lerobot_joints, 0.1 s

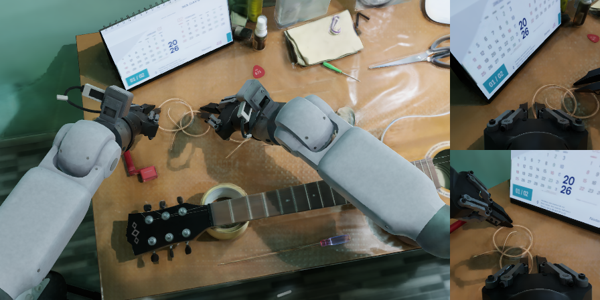R joints -30 68 -22 71 28 -31 -18, 585 22 10, 48 54 -69, 75 -67 0, 13. L joints 26 -55 28 -75 -47 36 1, 606 114 10, 52 -36 -78, -57 -82 0, 13. Camera 138 47 1092, 31 -5 -95, -16 -99 0
{"right_j1.pos": -30.1, "right_j2.pos": 68.4, "right_j3.pos": -22.3, "right_j4.pos": 71.0, "right_j5.pos": 27.8, "right_j6.pos": -31.3, "right_j7.pos": -17.7, "right_grip.pos": 15, "left_j1.pos": 25.7, "left_j2.pos": -54.9, "left_j3.pos": 28.1, "left_j4.pos": -74.6, "left_j5.pos": -47.4, "left_j6.pos": 35.7, "left_j7.pos": 0.6, "left_grip.pos": 14}

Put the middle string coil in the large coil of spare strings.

{"right_j1.pos": -30.1, "right_j2.pos": 68.2, "right_j3.pos": -22.6, "right_j4.pos": 71.2, "right_j5.pos": 27.7, "right_j6.pos": -32.3, "right_j7.pos": -17.7, "right_grip.pos": 11, "left_j1.pos": 25.9, "left_j2.pos": -55.0, "left_j3.pos": 28.3, "left_j4.pos": -74.6, "left_j5.pos": -47.5, "left_j6.pos": 36.1, "left_j7.pos": 0.4, "left_grip.pos": 12}
